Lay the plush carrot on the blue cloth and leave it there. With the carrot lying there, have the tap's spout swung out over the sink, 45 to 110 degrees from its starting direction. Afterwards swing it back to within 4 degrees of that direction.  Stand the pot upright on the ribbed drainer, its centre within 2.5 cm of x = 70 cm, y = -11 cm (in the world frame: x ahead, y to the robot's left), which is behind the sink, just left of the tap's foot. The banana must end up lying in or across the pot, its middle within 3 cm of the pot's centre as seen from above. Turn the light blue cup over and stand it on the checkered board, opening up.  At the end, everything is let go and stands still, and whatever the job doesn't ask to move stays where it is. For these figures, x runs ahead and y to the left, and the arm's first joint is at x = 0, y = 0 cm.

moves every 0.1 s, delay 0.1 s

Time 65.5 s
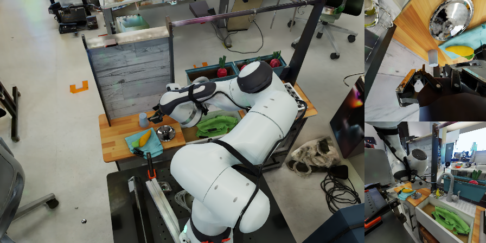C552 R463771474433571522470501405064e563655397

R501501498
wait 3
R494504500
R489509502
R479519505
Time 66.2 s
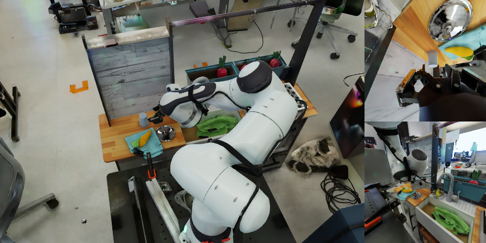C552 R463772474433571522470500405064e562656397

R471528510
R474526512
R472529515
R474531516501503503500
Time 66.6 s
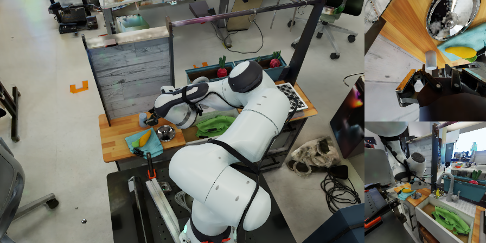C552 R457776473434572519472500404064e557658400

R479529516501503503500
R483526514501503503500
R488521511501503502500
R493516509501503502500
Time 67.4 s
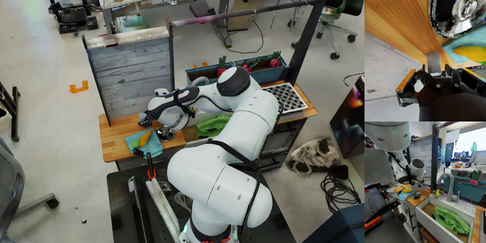C552 R451783477434572520472500404064e550665402

R498508504501502502460
R498507504501502502460
R498505503501501502460
R497502502501500502460
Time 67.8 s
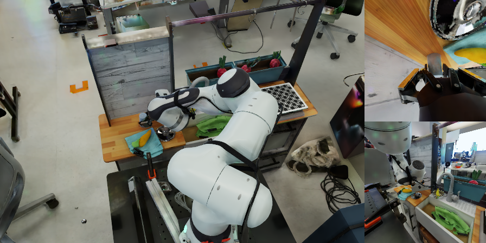C552 R451785477433572521470499405047e550667402

R498499502501499501460
R499500500501499501460e500500500
R500500499501499500460
hold
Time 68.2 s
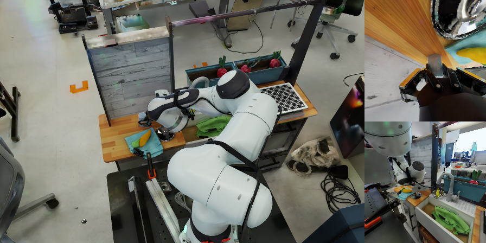C552 R450785478433571522469500405043e550668402

R501500498
R501500498
R501500498
R503491497499499497490
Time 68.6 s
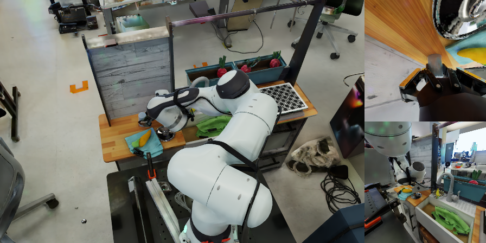C552 R450785478432570522469500405043e550668402

R505483496499499495490
R512464493498498488490
R521447490498497482490
R534445488497497479490
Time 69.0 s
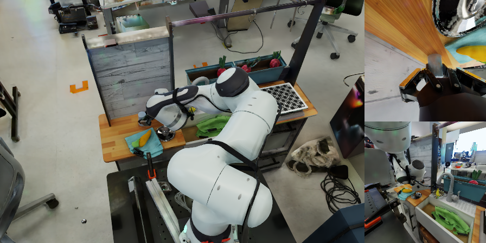C552 R450781478435573521471502404043e548660403

R546447487496497478490
R555455485495498478490
R548470483494499482490
R550478481494500484490
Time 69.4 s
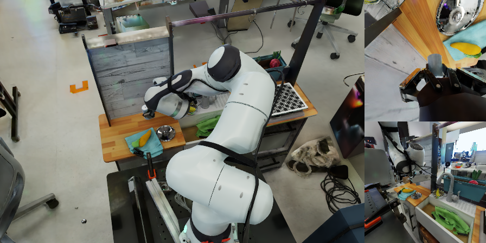C552 R459770478446582520475507403043e543641403

R550482481494500484490
R553483481494500484490
R543484484495500486490
R543482485495500486490
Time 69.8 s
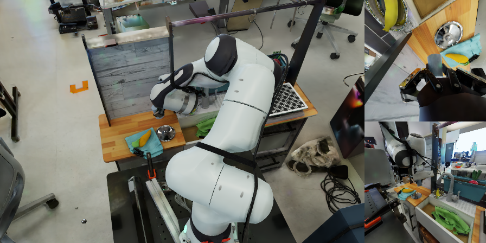C552 R472767476456588517477508403043e542629401

R545481485495500485490
R550480485495499484490
R542481486495500486490
R544481487495500485490
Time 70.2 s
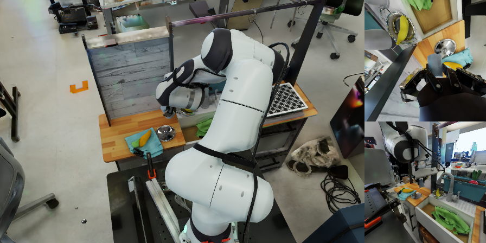C552 R484764474466593515480509402043e539621398

R546482488496500485490
R551483488496499483490
R542485489496500486490
R544485490496500486490
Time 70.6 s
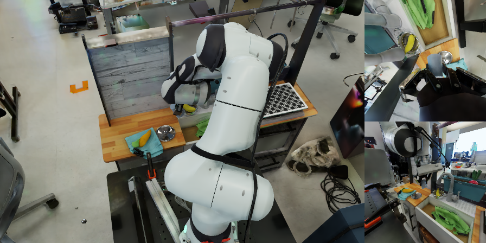C552 R496762473477596513483509402043e536615395

R546486491496500485490
R551486492496500483490
R542487493496501486490
R542487496497501486490e491485491
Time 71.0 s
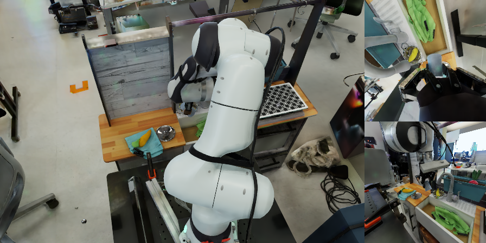C552 R508761473488599511487509401043e534611393

R544488498497501485490
R551489500497501484490
R542490501497501486490
R543491504497501486490
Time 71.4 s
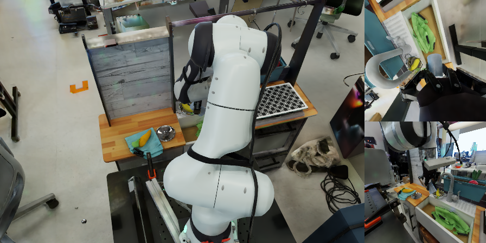C552 R520760473499600510490509401043e532610392

R544492506497501485490
R550492507497501484490
R541493506498502486490
R542495507498502486490
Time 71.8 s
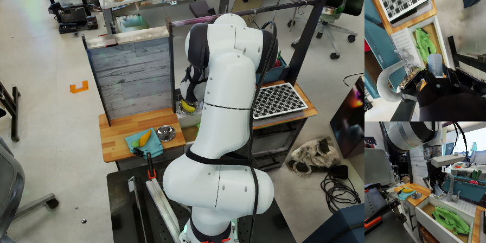C552 R532759474510599508493509401043e530610393

R545497508498501486490
R550498510498501484490
R542499509498502487490
R543501510499502486490
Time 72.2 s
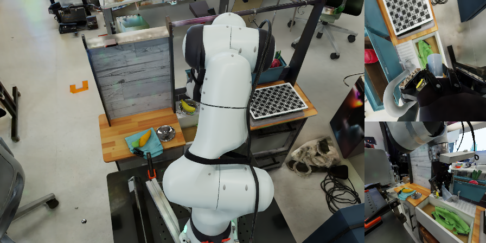C552 R544758476521598507496508400043e528611394

R545501511499501485490
R551501512499501483490
R542500510499502486490
R543500511499502486490
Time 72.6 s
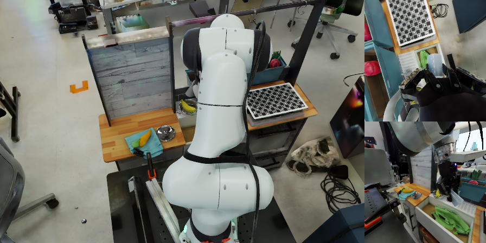C552 R556759478531595506499507400043e527614396

R546499512499502485490
R552499513499501483490
R543499511499502486490
R544499512500501486490
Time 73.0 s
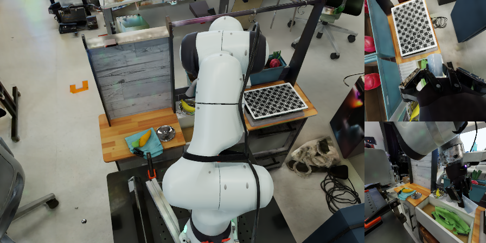C552 R568760481541591505502505400043e527617398

R546499512500501485490
R552498513500501483490
R544498511500502485490
R544501512500502484490
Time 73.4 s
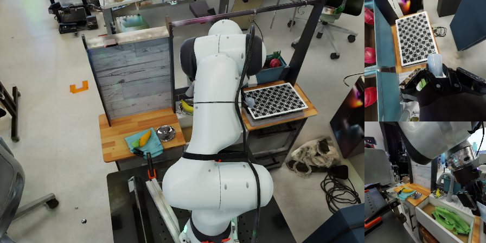C552 R579760483551586505504503400043e526622400

R546504513500501483490
R549505514501501482490
R547515514501500481490
R541521513501500482490
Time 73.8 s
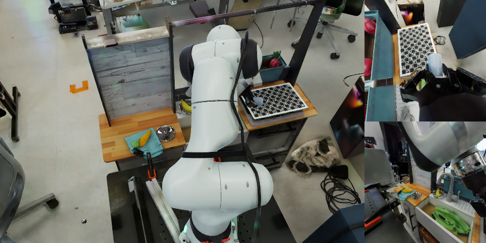C552 R591762485560580505506501400043e526629403

R533522512501501484490
R526522512502501486490
R522517512502501487490
R519513511503501488490
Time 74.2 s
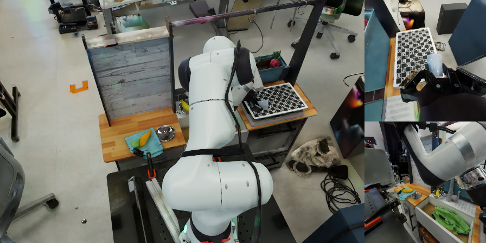C552 R598770486568573504508498400043e525640407

R518509510503501489490
R516505508503502490490
R514501507503502492490
R512500506503502493490
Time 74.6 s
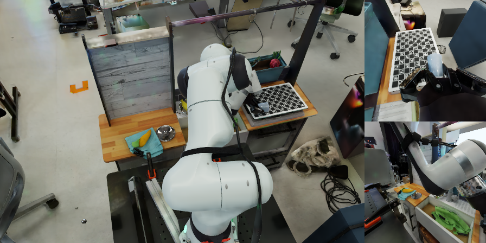C552 R601775487572569505509497400043e524648408

R511500506504502494490
R510501504504502494490
R510502504503503494490
R509502503503503495490
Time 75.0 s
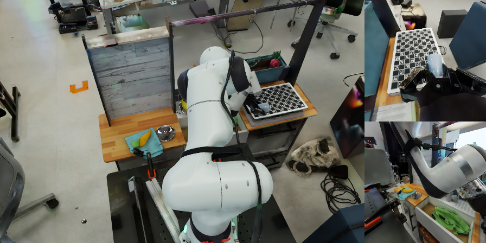C552 R602777488573568505510497401043e524651408

R508501502503503495490
R507501501503502496490
R507501501503502496490
R506501500503502497490
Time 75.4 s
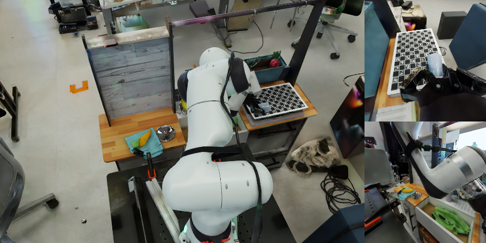C552 R602777488574567505510497401043e524652408

R506501500503502497490
R506501500503503497490
R505501500503502498490
R504501500
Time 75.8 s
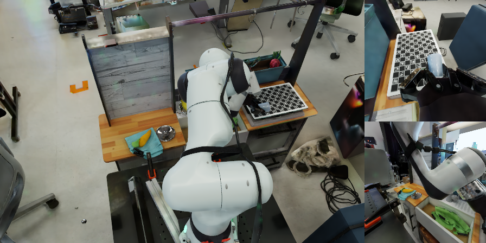C552 R603777489576565506509498400043e524652408

R503500499
hold
hold
hold
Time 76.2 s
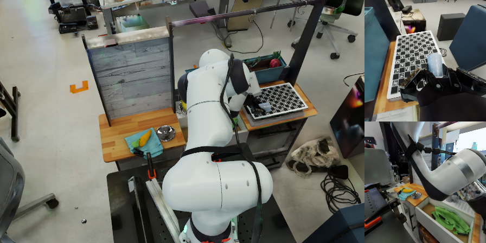C552 R604777489577564506508500400043e524653408

hold
R500500499500500501517
R500500499500500501517
R500500499500500501517
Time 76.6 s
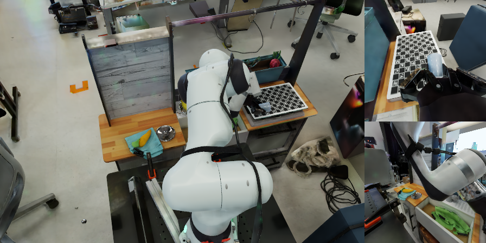C552 R604777489577564506508500400046e524653408

R499499500500500501511
R498498502
R497497503
R497497503
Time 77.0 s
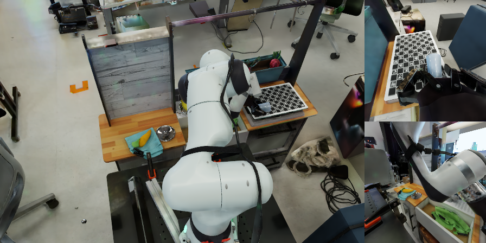C552 R605778488577564505507499400060e524654408

R497497502
R498497502
R498497501
R498498500
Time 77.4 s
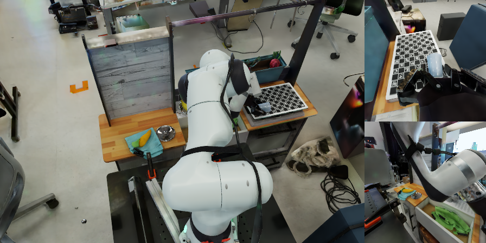C552 R604778489576564506508500400061e524653408

R498499499
R499500499499500505500
R499501498498500509500
R500501497498500516500
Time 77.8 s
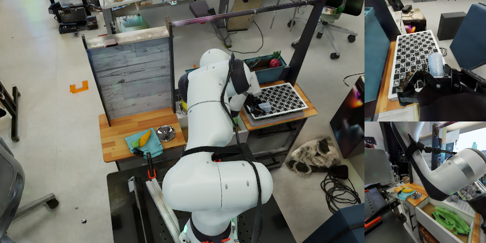C552 R603777489575565506508501400061e526652408

R501500496497500522500
R501500495496500526500
R500499494496500527500
R498500494496500527500
